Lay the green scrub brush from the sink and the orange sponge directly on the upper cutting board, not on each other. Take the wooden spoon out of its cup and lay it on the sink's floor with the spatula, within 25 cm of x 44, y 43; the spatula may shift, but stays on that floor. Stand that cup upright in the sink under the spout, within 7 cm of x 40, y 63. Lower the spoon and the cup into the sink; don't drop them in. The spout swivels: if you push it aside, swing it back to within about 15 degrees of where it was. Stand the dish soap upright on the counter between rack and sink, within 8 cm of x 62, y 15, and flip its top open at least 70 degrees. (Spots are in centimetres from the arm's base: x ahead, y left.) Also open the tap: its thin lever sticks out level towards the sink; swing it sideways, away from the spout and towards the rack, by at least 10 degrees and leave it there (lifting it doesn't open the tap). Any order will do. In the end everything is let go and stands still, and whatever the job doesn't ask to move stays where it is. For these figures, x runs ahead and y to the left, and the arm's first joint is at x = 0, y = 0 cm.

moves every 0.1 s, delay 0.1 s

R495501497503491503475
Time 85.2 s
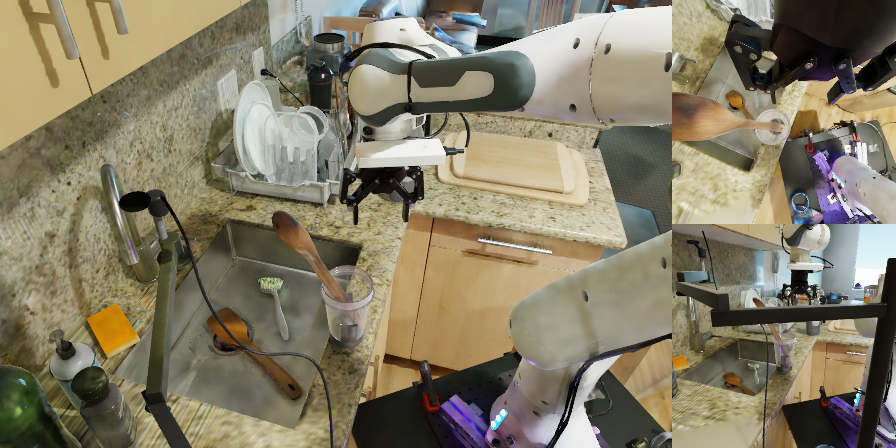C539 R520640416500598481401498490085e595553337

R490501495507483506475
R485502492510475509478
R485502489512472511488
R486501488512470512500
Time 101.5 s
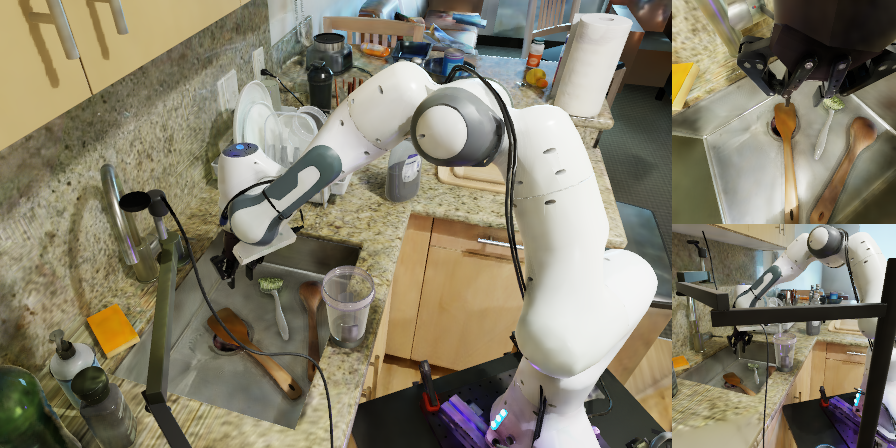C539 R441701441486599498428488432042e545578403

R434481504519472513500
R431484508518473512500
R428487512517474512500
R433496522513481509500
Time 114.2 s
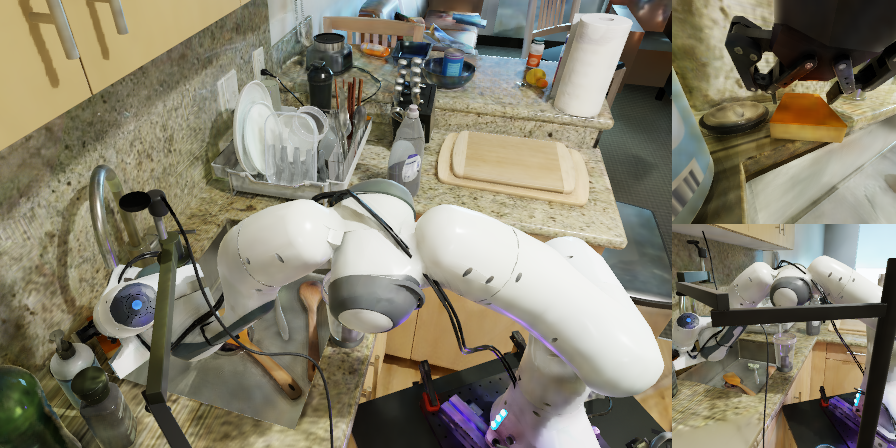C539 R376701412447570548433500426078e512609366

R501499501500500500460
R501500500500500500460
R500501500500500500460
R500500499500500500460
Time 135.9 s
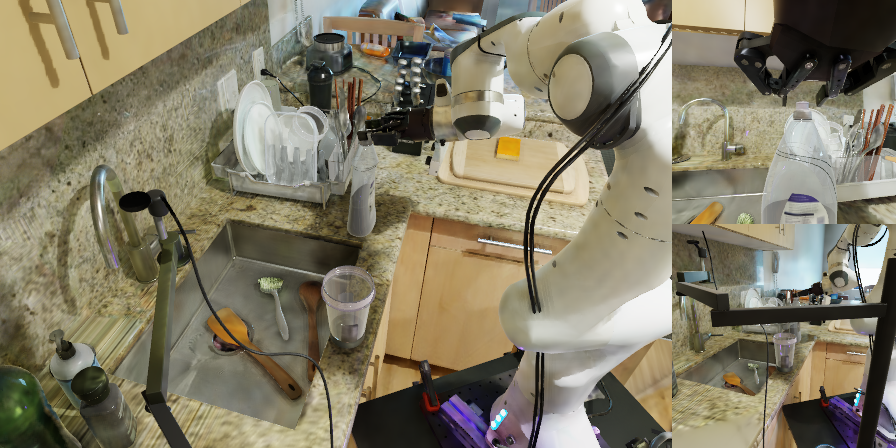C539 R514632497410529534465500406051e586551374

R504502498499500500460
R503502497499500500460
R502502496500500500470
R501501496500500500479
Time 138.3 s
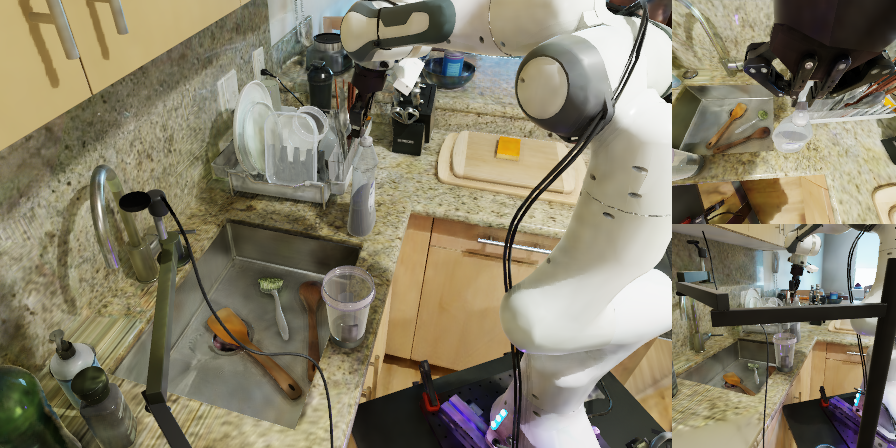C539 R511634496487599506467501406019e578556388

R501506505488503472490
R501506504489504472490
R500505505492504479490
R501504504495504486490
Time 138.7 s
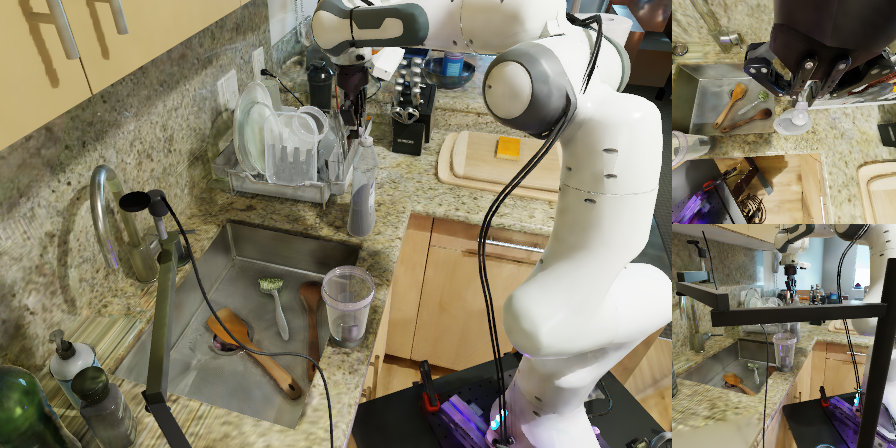C539 R511635497511599496468500405019e572562400

R503503503497504491490
R505503501498504493490
R506503499499503494490
R505502499499503494490
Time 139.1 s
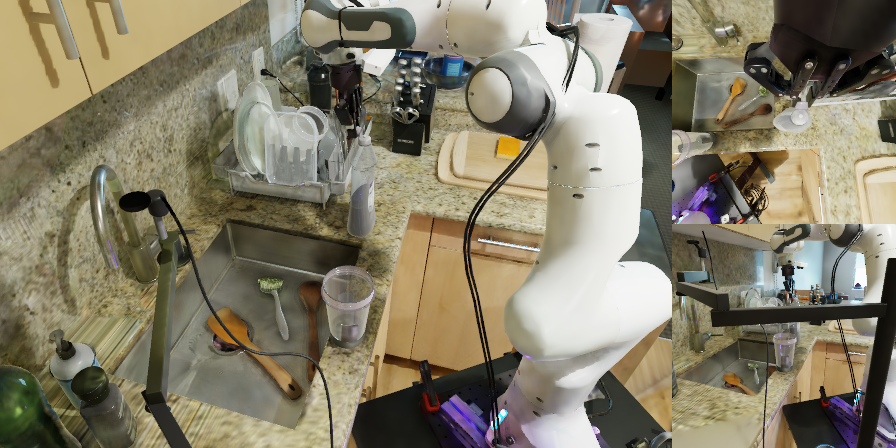C539 R510636498517598493467499406019e568567405

R503502499500503495490
R502502500500502497490
R501502500
R501502501
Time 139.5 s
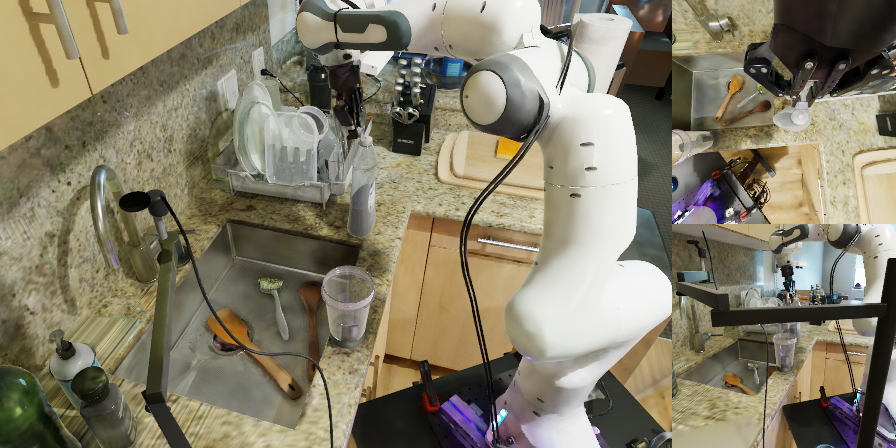C539 R511636497521597492464500407019e567568406

R502502501
R502502501
R501502500
R501502500
R501502500
R501492501501500502531
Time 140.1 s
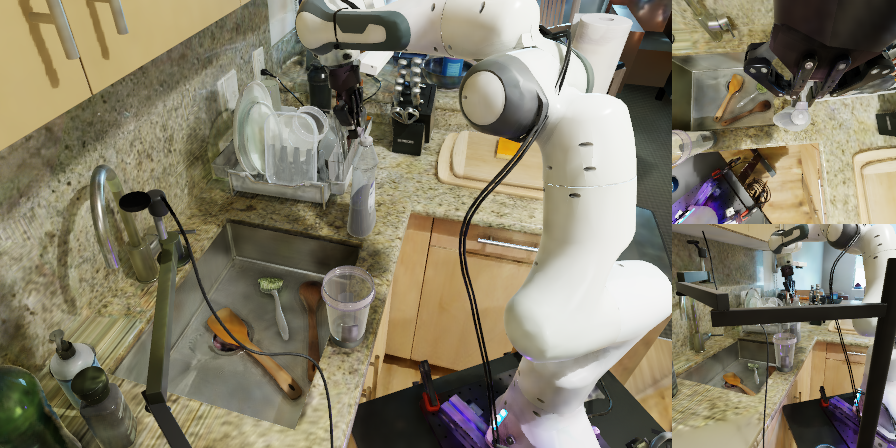C539 R511636497521597492464500407019e567568406

R500482501501500503531
R500476478502498507531
R500472455503496512522
R500477429504493514513
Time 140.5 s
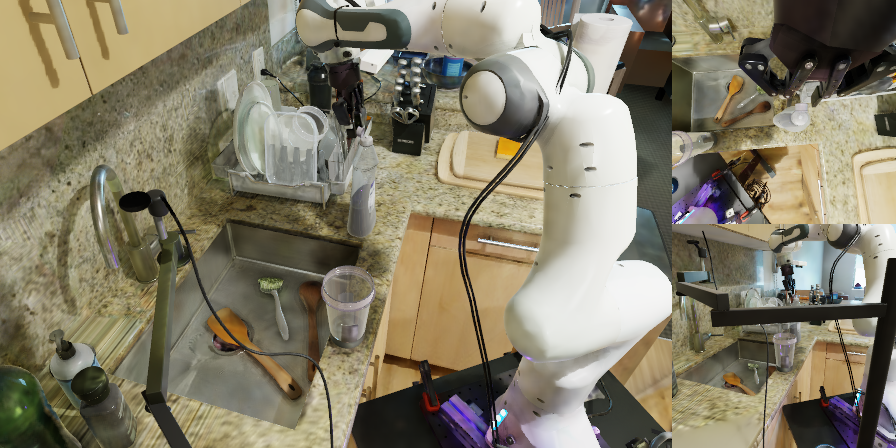C539 R510634497519598492464499407041e568567404

R504483411505491515500
R511494399506490514500
R515505395506490514500
R519518397507490513500
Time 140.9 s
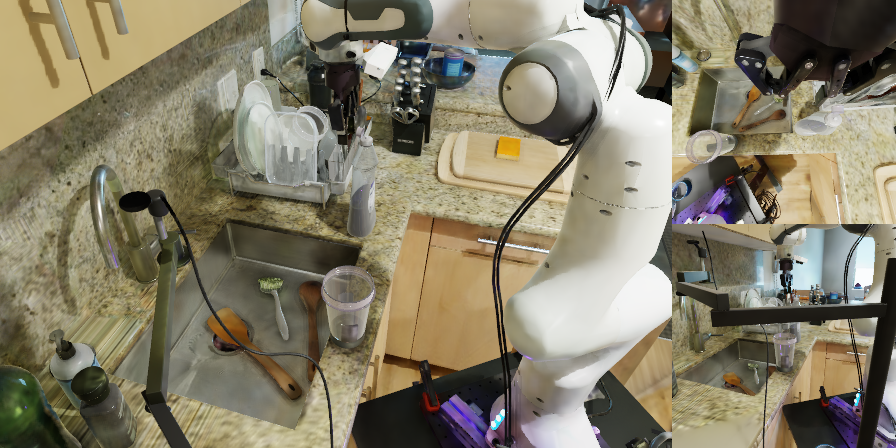C539 R505629476507600493471496405050e574556386

R521526400507491513500
R521534405508492513500
R521539409508492513500
R521543413508492513500
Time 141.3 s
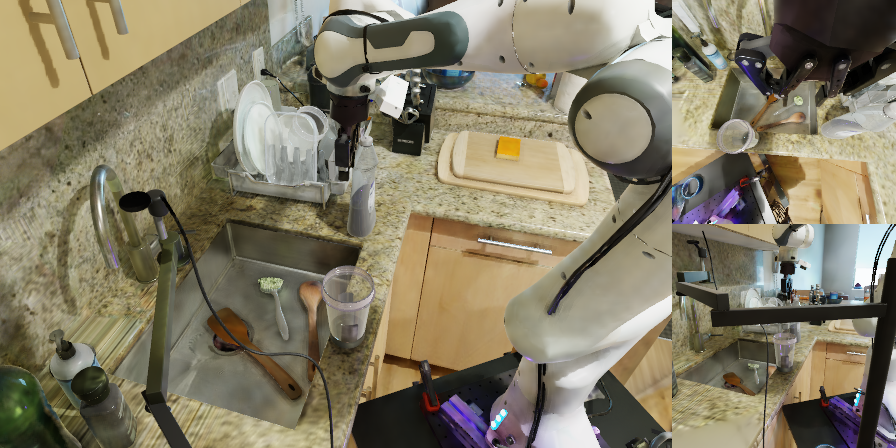C539 R504634448496600495480494402050e583551359

R521545417508493514500
R519550426509494513500
R517554435509495513500
R517540459508497510500
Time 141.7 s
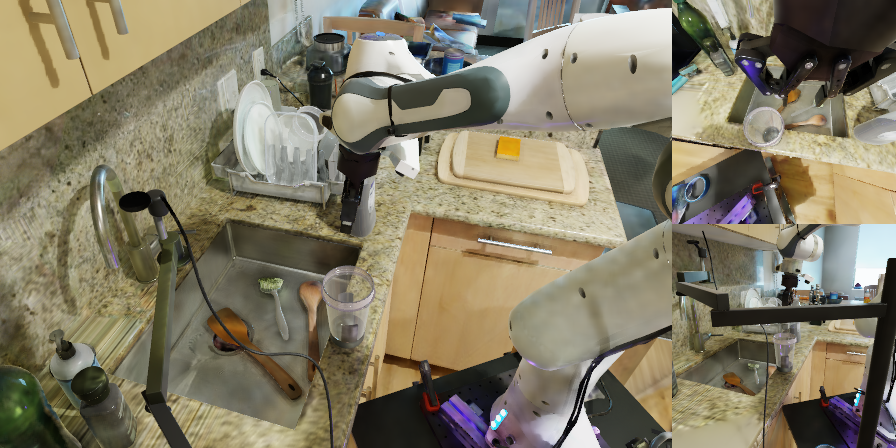C539 R504647422486599496488494401050e593553340

R518525481507499507500
R517511499507500505500
R513504506506500504500
R510502507505500504500
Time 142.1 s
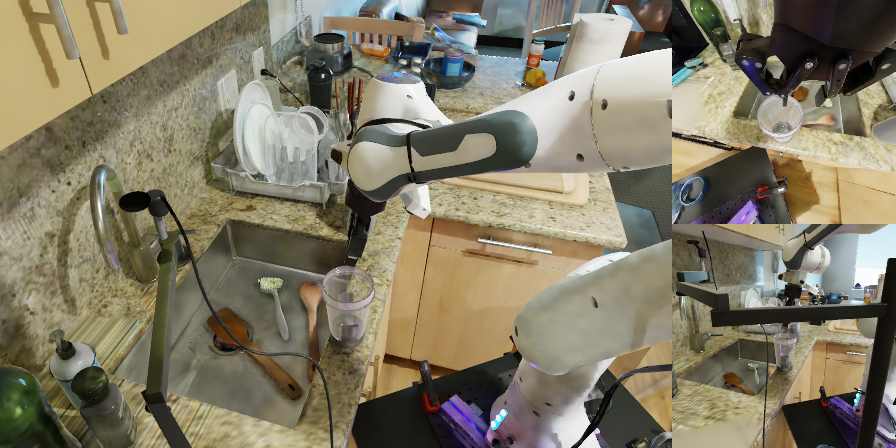C539 R506655413482598498490496401050e599555333

R510503507505500504500
R510503506504500503500
R510502504503501501500
R507501502
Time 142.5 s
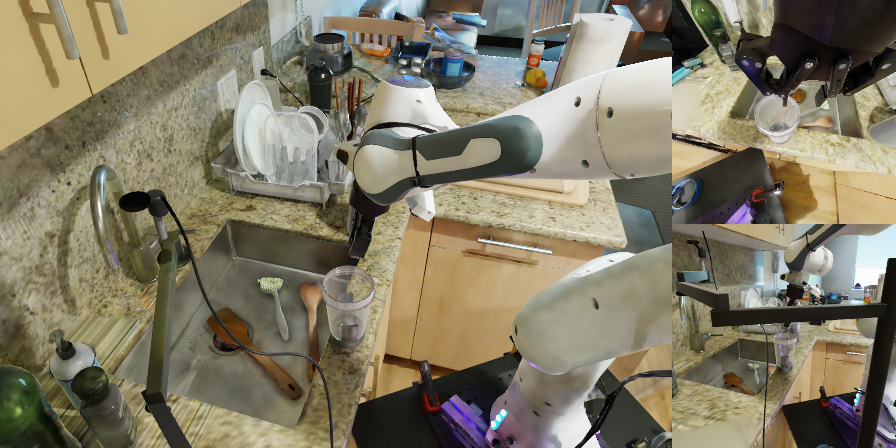C539 R508655415479598500490498400050e600556331

R503500500
hold
R498500500
R497500500
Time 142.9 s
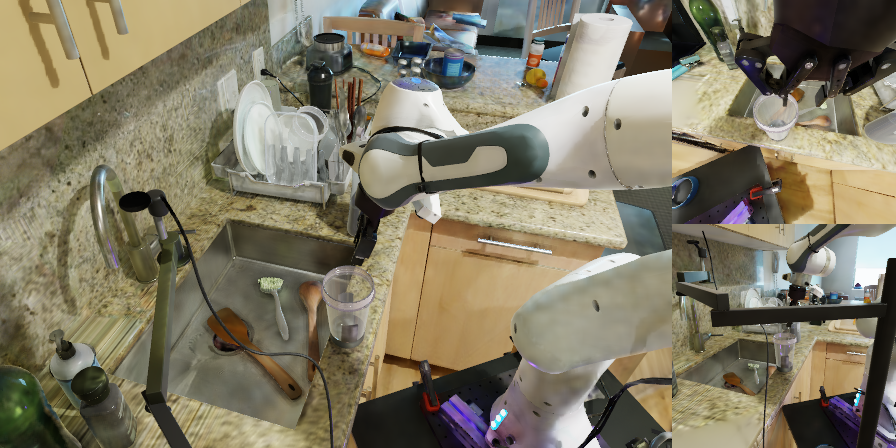C539 R509655415479598503490500401050e601557328

R498500501
R498500501
R497500501
R497500500
R497500500
R497500500
R497500500
R498500500
hold
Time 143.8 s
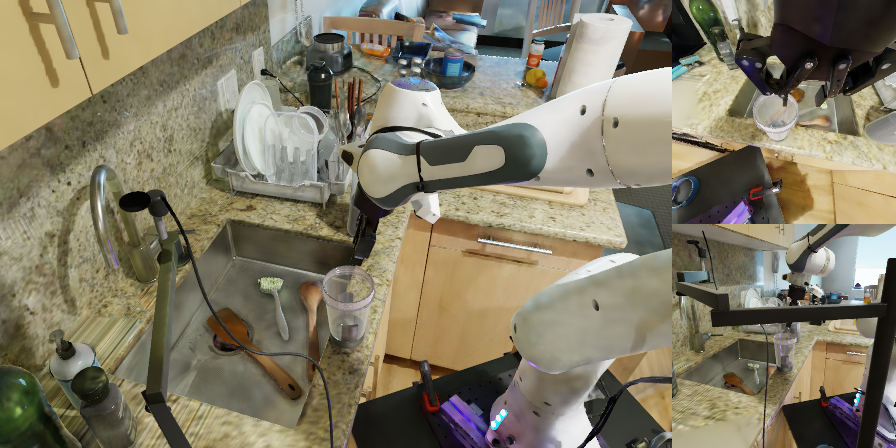C539 R509655415479598502490500401050e600557328

hold
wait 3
R499512500
R497524501
R496535501
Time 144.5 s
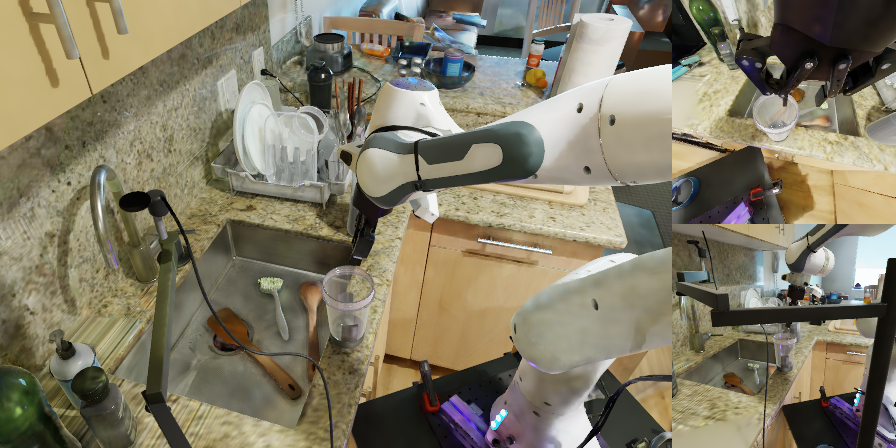C539 R508656415479598502490500401050e599556330

R495543500
R496540499
R496533498
R497521497
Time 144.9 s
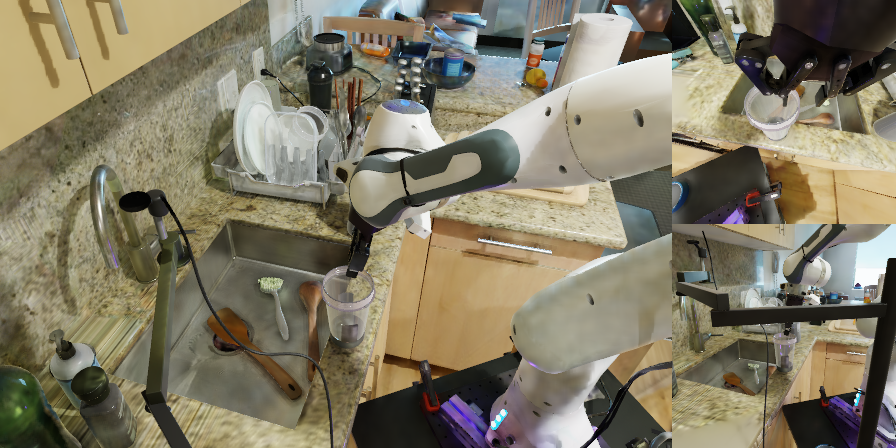C539 R507666416480598502489500401050e595554335

R498512497
R499506497
R500503497
R500502496
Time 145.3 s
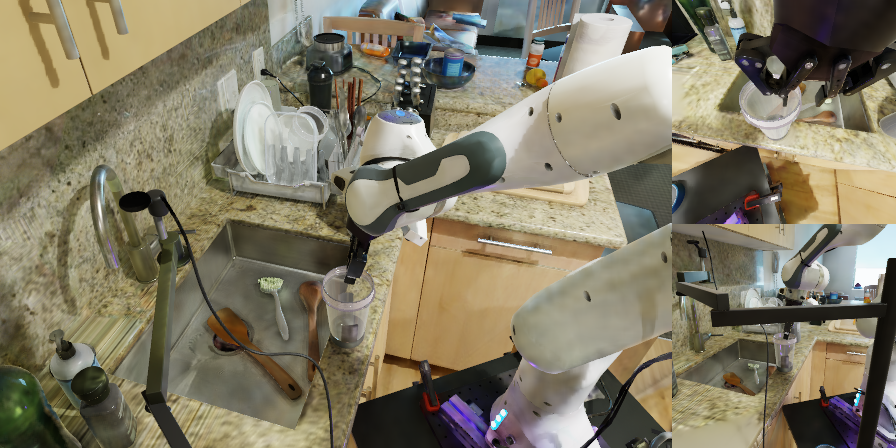C539 R506670416480598501489499401050e593553339

R500502496
R501503497
R503502498
R503501499
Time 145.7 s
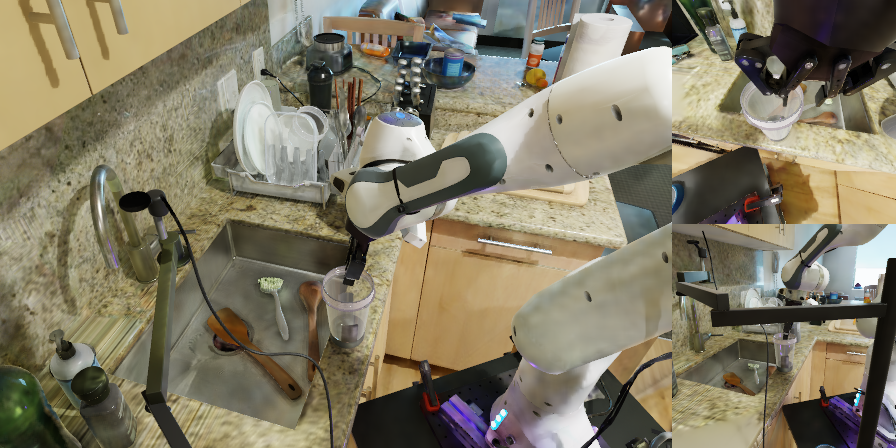C539 R506670415480598502489499401050e593553339

R502500500
R502498500
R501498500
R501498500
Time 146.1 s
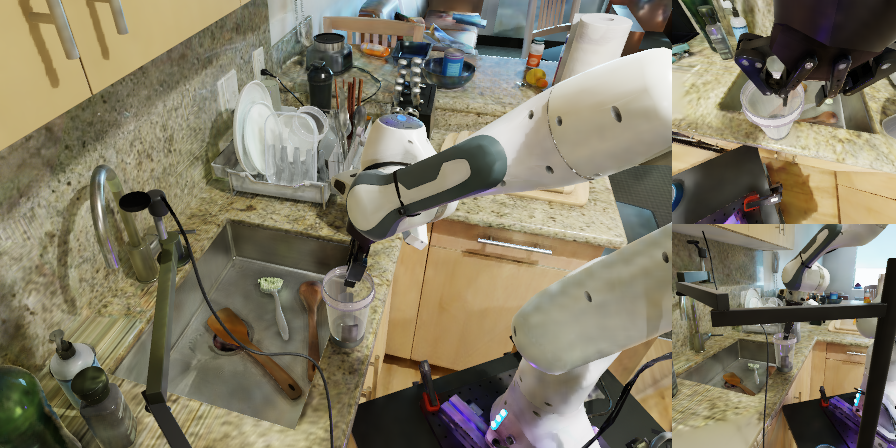C539 R506671415480598502490500401050e593553339

R501498500
hold
hold
hold
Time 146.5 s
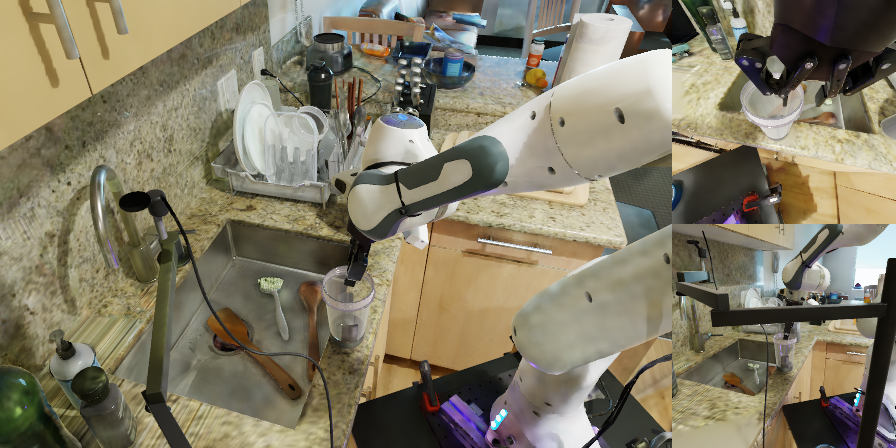C539 R506670415479598502490500401050e594553338

hold
hold
hold
R500500500499500500460
R500500500500500500460
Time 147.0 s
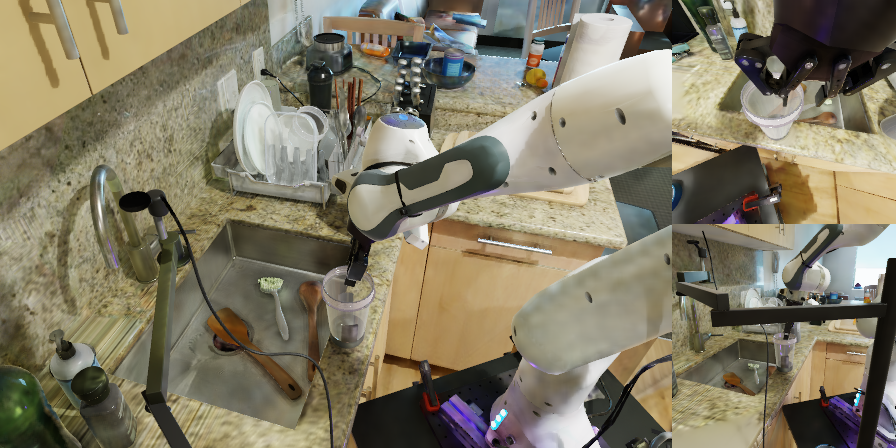C539 R506670415479598502490500401049e594553338

R500500499500499500460
R500500499500499500463
R500500499500500500472
R500500500500500500481
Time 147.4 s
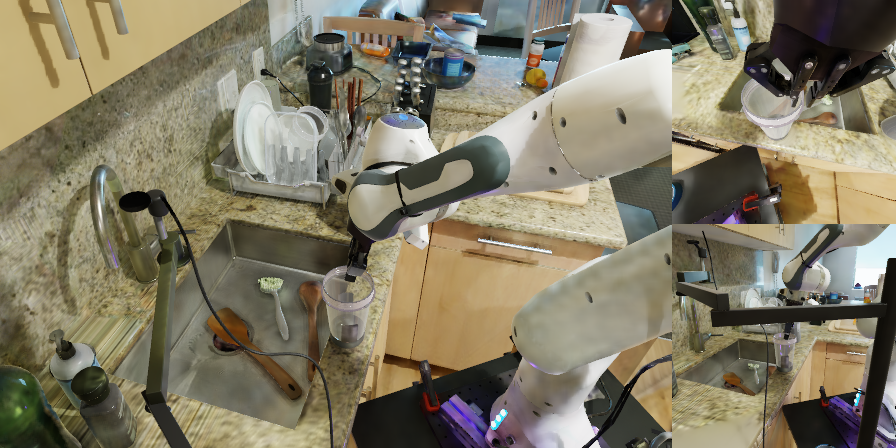C539 R506670415479598502490500400014e594553338

R500500500500500500491
R501501500500500500494
R501501501500500500494
R501501501500500500494
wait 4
R486486500
R471471500
R446472499
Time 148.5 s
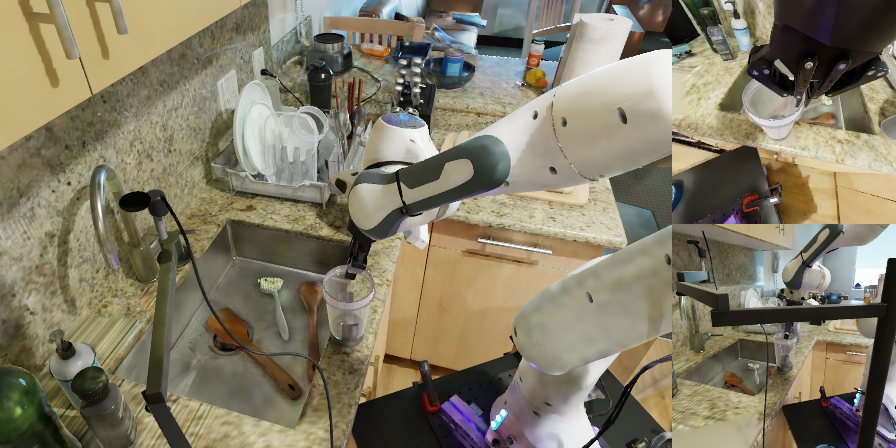C539 R506669415479598502490500400007e594553338

R424477498
R410489498
R403499500497502497494
R398504505497503498494
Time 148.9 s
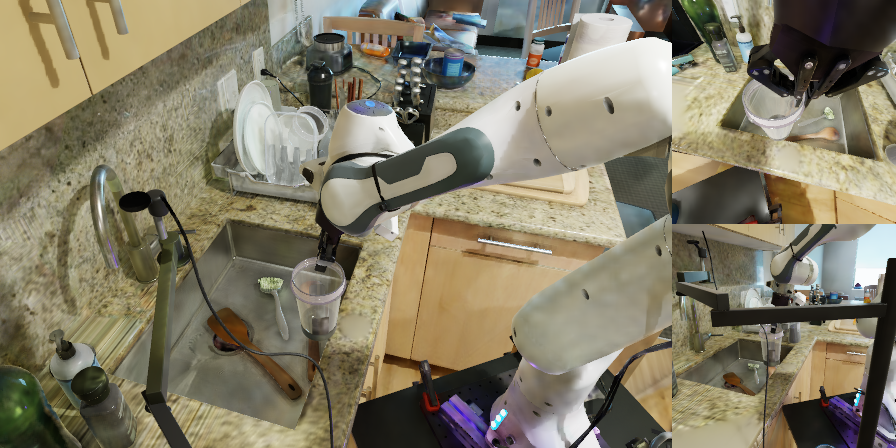C539 R489662413478598504493502400007e589552343

R395506509497503500494
R393512510497504501494
R392517508496504502494
R394527507496505502494
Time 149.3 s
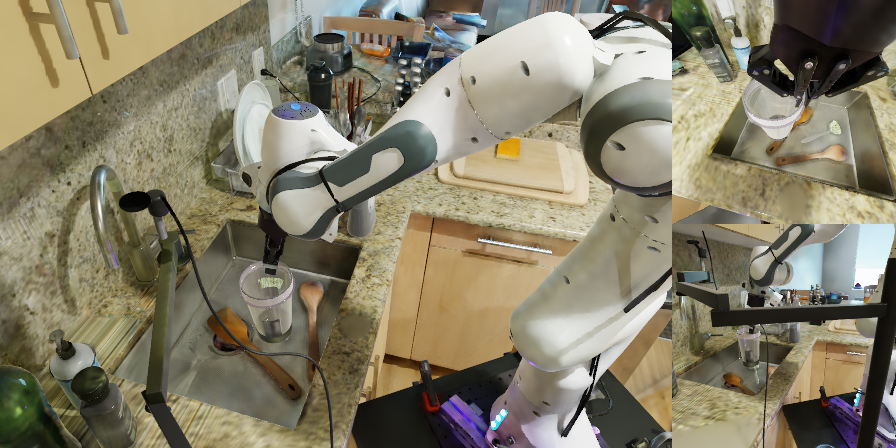C539 R464664413481598505493504400007e574552362

R395535505496506503494
R400546503496506503494
R404554503496507503494
R408560504497507502494
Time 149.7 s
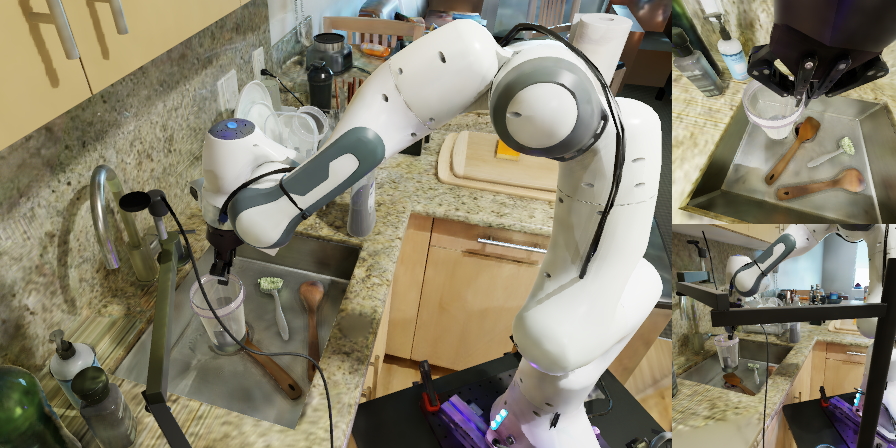C539 R440674413481598504492502400007e558561384

R411563505498507502494
R429569505499506502494
R446575506500506502494
R464562507500505502494
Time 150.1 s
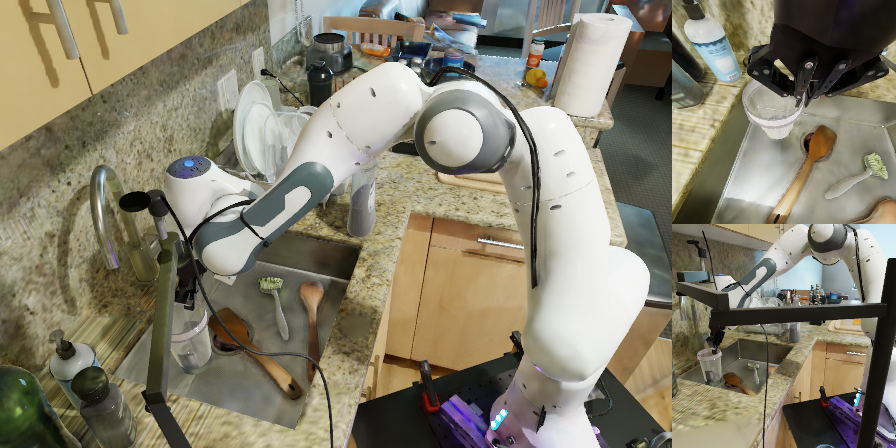C539 R422692412481598501489499401007e541577395

R474545508501505502494
R479526507501504502494
R481514507502504503494
R483505505502504503494
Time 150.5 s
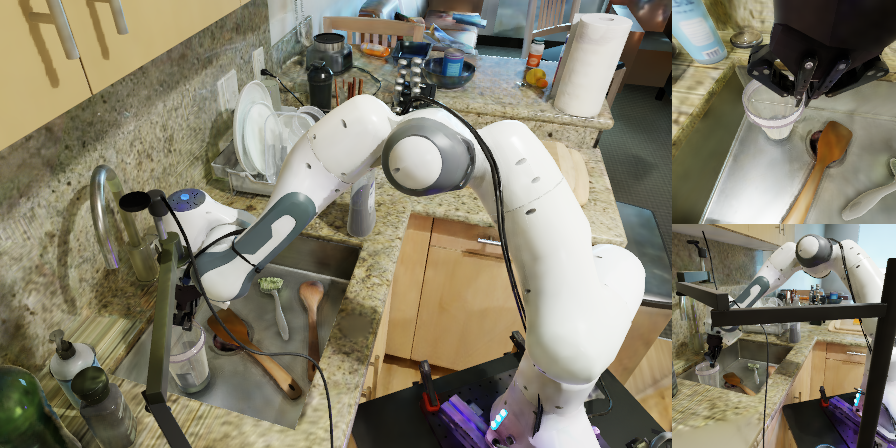C539 R418708413482598500488498401007e533587398

R484502504502504503494
R486501503502504502494
R486500503502504502494
R487501503502504502494
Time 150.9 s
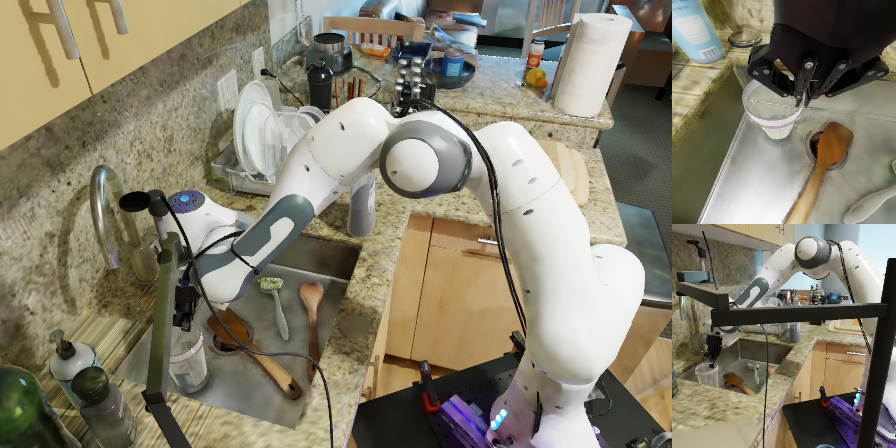C539 R417708413481598500488498401007e532588398

R487501503502504502494
R489502502501503502494
R492502502
R495501501
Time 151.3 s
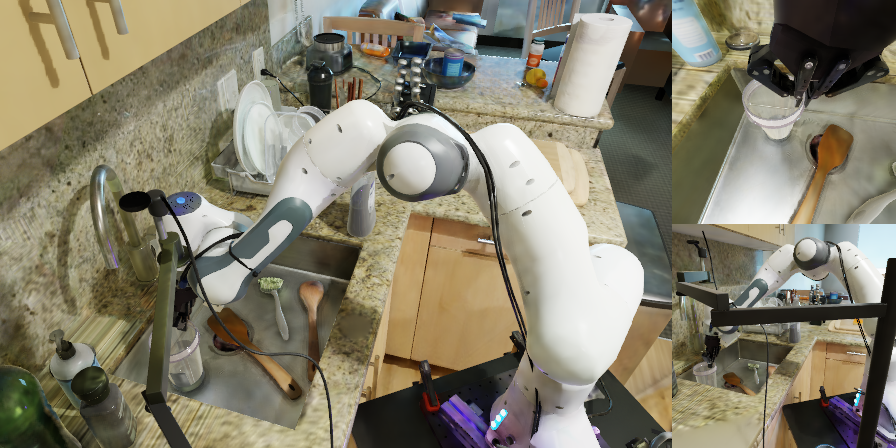C539 R415708413480598502486500401007e531589398

R498500501
hold
hold
hold
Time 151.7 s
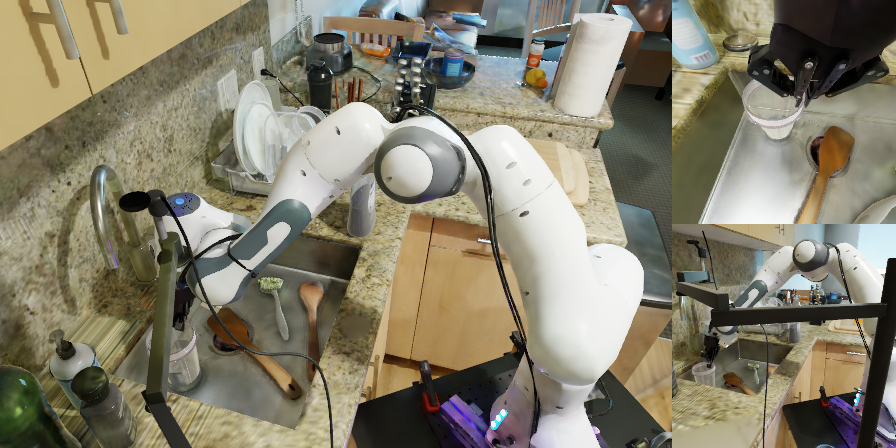C539 R414709414479598503485499401007e531590398

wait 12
R503493499500500500539
R505486499500500500539
R514469505500504499536
R525455510499509498527
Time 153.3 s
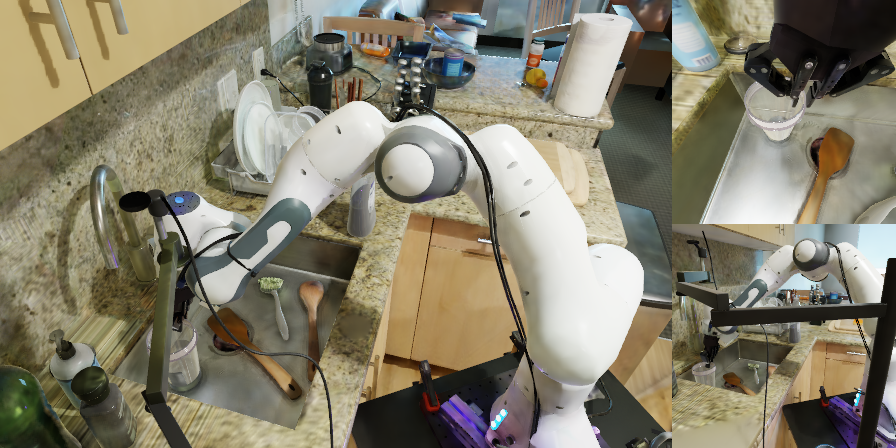C539 R413707414479598503485500401022e532589398

R540463522497518496518
R551476531495526493509
R558491537494531492500
R558501539494533492500
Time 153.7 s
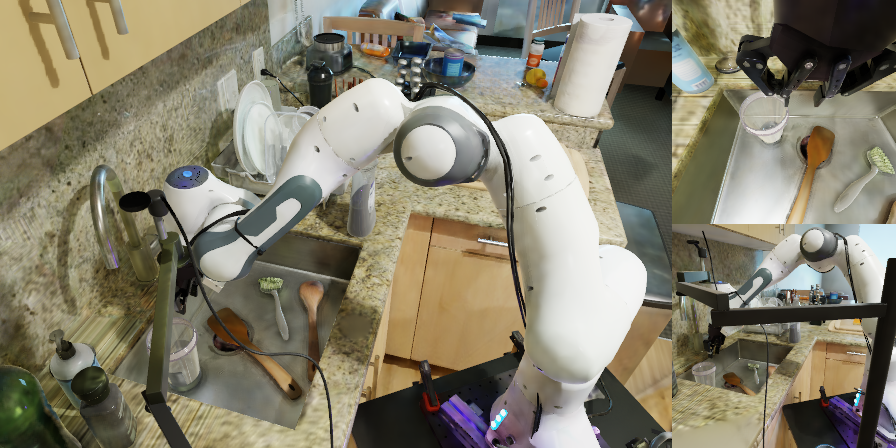C539 R420696421479598506469499405045e537582397

R556506538493534492500
R555507537493534492500
R553510536493534493500
R553514536493534493500
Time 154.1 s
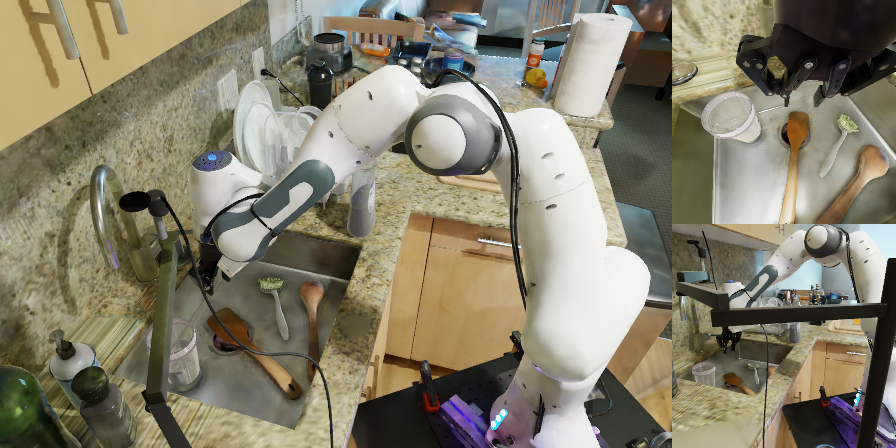C539 R434698435486599506440497420045e542578398

R552523536493534493500
R552531535493534493500
R550540535493534493500
R547547535492534493500
